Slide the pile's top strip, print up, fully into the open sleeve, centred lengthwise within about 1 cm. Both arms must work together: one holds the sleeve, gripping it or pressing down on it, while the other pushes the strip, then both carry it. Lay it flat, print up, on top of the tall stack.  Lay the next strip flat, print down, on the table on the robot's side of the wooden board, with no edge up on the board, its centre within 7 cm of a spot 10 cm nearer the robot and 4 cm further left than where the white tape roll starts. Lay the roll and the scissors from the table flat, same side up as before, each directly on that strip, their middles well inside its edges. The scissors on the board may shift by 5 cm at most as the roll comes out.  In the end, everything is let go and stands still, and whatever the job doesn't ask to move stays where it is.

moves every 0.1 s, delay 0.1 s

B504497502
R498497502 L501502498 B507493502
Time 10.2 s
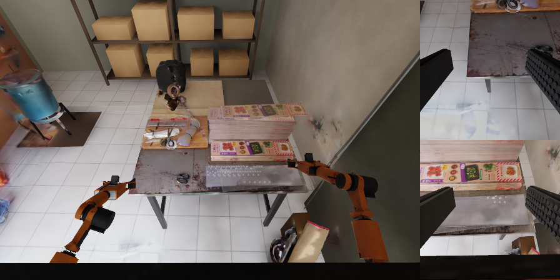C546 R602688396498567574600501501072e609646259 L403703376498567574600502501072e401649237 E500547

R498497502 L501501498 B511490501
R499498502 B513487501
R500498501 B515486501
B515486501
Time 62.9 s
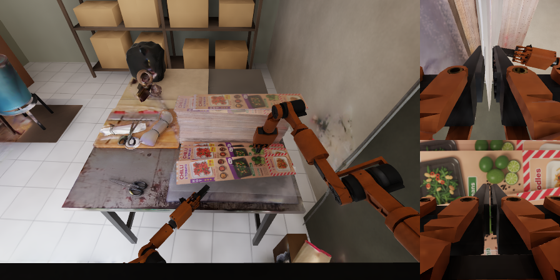C547 R563692408501596527600499497001e590615314 L501699362564501577502400500007e404654251 E500547

R507498504499500500505
R507498504499500500505 L500499500
R508500504499500500505 L500499500
R508500504499500500505 L500499500
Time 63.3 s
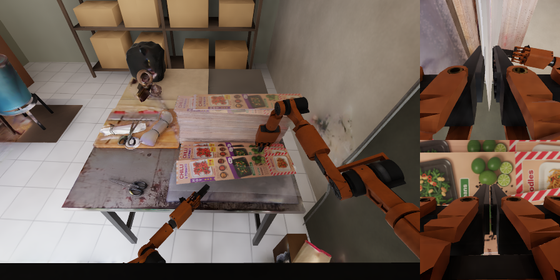C547 R566692409501597524600499497001e590613316 L501699362564501577502400500007e404654251 E500547

R508500503499500500505 L499498500
R507500503499500500505
R506499503499500500505 L500499500
R505499503499500500505
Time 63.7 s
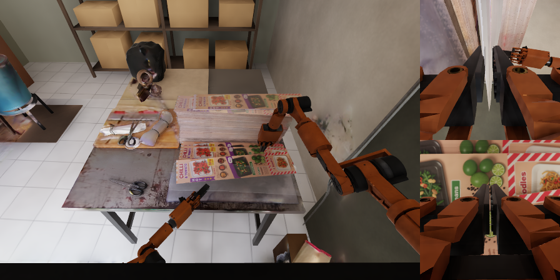C547 R569692410501597523600499498001e590610317 L501698362564501577502400500007e404654250 E500547

R505500503499500500505e495496502 L500499500
R504499503500501500505e494497501
R505500502500501500505 L500499500
R504500502499500500505
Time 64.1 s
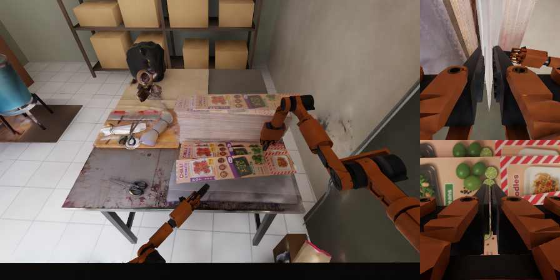C547 R571692411501598522600499497001e590608319 L501697362564501577502400500007e404654250 E500547

R505500502499500500505 L500499500
R505499504500500500505
R505499503500500500505 L499500500
R504499502499500500505 L499499500
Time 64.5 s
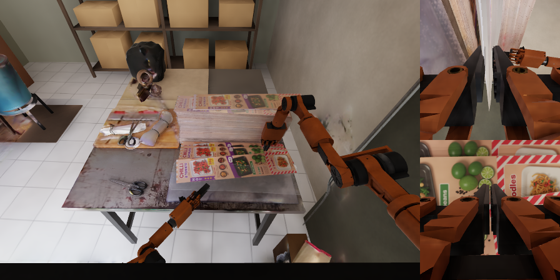C547 R572693411501598520600499497001e590606320 L501697362564501577502400500007e404654250 E500547

R504500503499500500505
R504499503500500500505 L500499500
R503499502500500500505
R501499501500500500505
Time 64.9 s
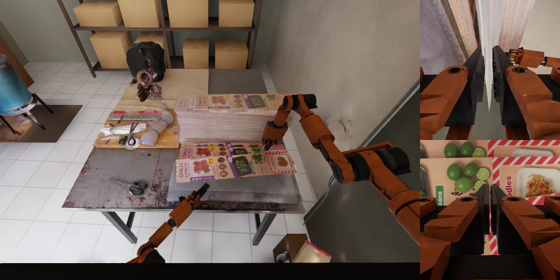C547 R574693412501598519600499497001e590604321 L501696362564501577502400500007e403654249 E500547

R501499501500500500505
R501500501500500500505
R500499501500500500505
R500499501501500500505
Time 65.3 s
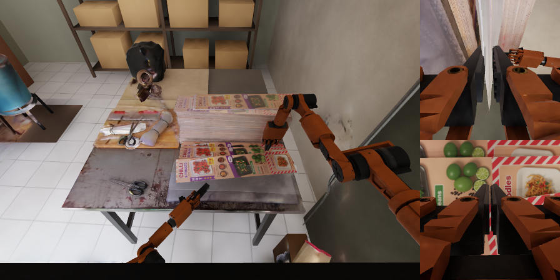C547 R574693412501598519600499497001e590603321 L501696362564501577501400500007e403654249 E500547

R500500501501500500505
R501501500500500500505
R501500500500500500505
R500500501500500500505
